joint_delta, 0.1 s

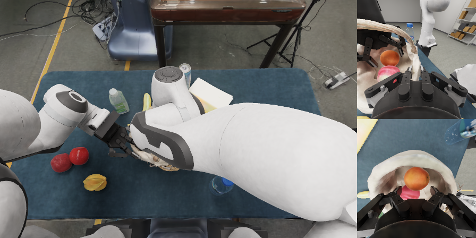R joints 6 4 29 -138 10 137 66, 376 38 143, -15 8 -99, -98 -11 14, 85. L joints -28 5 37 -144 -45 98 105, 313 136 165, -43 -74 -52, -89 44 11, 21. Camera 131 -24 854, 41 2 -91, 1 -100 -2

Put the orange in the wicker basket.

R497486498498508491491501 L501496501494500505495479
